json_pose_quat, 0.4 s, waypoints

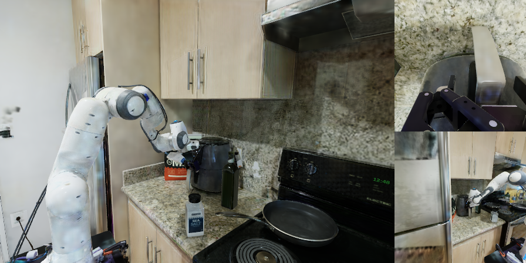R 652 202 132, 35 1 -94, -3 100 -1, 84. Camera -32 -728 569, 60 78 -15, 79 -61 1
{"arm": {"position": [0.652, 0.202, 0.132], "rotation": [0.175, -0.017, 0.984, 0.000], "gripper": 0.084}}

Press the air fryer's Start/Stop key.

{"arm": {"position": [0.591, 0.200, 0.250], "rotation": [0.242, 0.023, 0.970, -0.008]}}
